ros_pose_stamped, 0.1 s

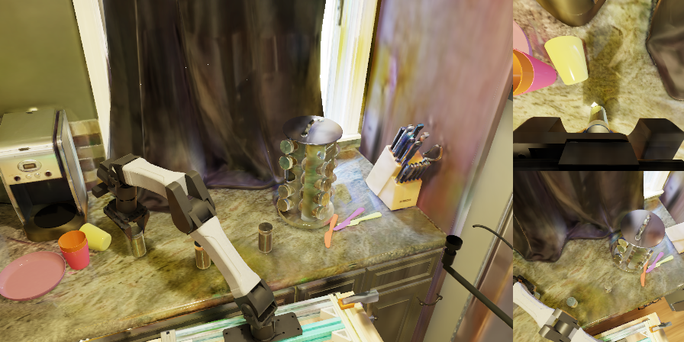R 386 281 82, 19 14 -97, 59 -81 0, 41. Camera -654 214 955, 80 -24 -55, -29 -96 0
pose: {position: {x: 0.3863, y: 0.2814, z: 0.0820}, orientation: {x: -0.944, y: -0.305, z: -0.115, w: 0.037}}
gripper: {position: 0.0407}

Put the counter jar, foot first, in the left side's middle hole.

pose: {position: {x: 0.3862, y: 0.2813, z: 0.0843}, orientation: {x: -0.945, y: -0.303, z: -0.120, w: 0.035}}
gripper: {position: 0.0000}
